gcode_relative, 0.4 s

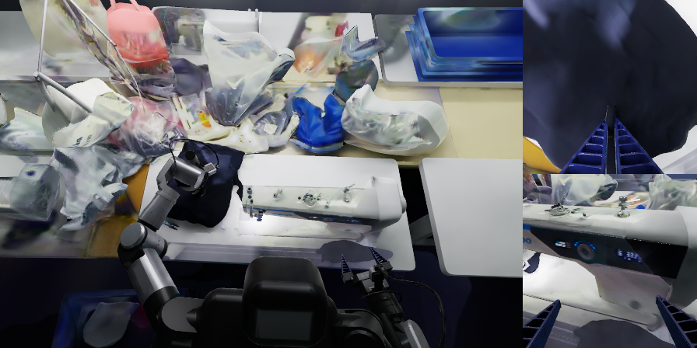R 240 -311 221, 92 27 -29, 28 -96 0, 103. L 502 317 124, 17 4 -98, -76 -63 -16, 10. Camera 61 6 1283, 41 3 -91, 3 -100 -2

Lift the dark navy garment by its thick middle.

T2 G91 G1 X0.2 Y-0.1 Z-4.6 A0.0 B0.0 C0.0 S0.0
